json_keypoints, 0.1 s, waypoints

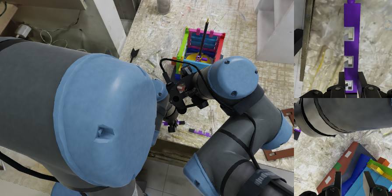R 380 16 295, 32 27 -91, 71 57 42, 27. L 324 44 69, 0 -21 -98, 97 22 -5, 16. Camera 91 7 885, 36 21 -91, 23 -96 -13
{"right": {"points": [342.1, -16.4, 404.3, 363.7, 2.4, 285.4, 397.2, 29.6, 305.3]}, "left": {"points": [323.9, 69.3, 186.3, 341.2, 48.4, 68.0, 306.1, 40.6, 69.8]}}

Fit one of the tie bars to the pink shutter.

{"right": {"points": [340.7, -11.3, 402.5, 362.5, 7.8, 283.7, 395.7, 34.6, 303.4]}, "left": {"points": [335.9, 85.4, 203.4, 340.7, 51.7, 87.8, 320.6, 48.7, 89.7]}}
